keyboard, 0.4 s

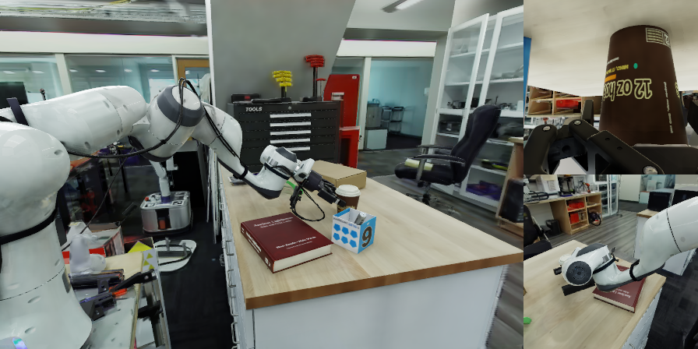R 296 366 879, 84 51 -20, 23 0 97, 88. Camera 439, -1 28 96, 100 2 0

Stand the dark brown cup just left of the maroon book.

> d4 f3 s4
